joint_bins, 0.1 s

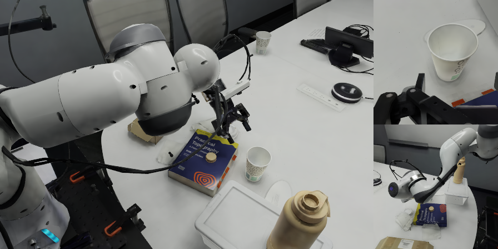R joints -31 73 51 -86 -103 87 -39, 661 -104 140, 1 -77 -64, -100 -1 0, 88. Camera 55 -498 888, 47 54 -70, 75 -66 0

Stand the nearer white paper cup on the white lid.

129 130 126 130 127 130 128 255
